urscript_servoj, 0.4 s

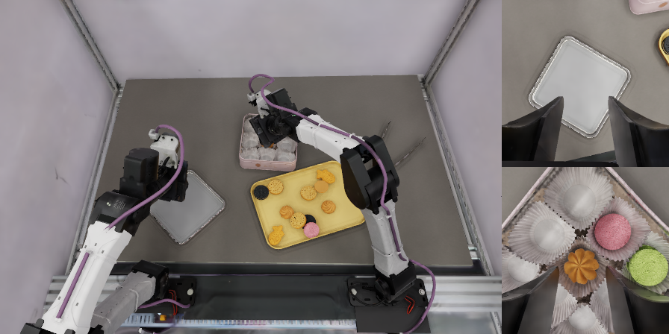R joints 33 128 102 -24 -3 -5, 468 1 56, 50 39 -77, 61 -79 0, 51. L joints -16 48 51 -44 -1 -1, 238 241 197, 73 -19 -66, -25 -97 0, 50. Camera -159 13 965, 49 4 -87, 1 -100 -4
servoj([0.5706, 2.2389, 1.7781, -0.4110, -0.0484, -0.0815]) # right
rq_move(105) # right
servoj([-0.2829, 0.8298, 0.8857, -0.7673, -0.0260, -0.0170]) # left
rq_move(108) # left

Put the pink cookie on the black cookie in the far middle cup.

servoj([0.5936, 2.0566, 1.7634, -0.5447, -0.0100, -0.0397]) # right
rq_move(106) # right
rq_move(107) # left
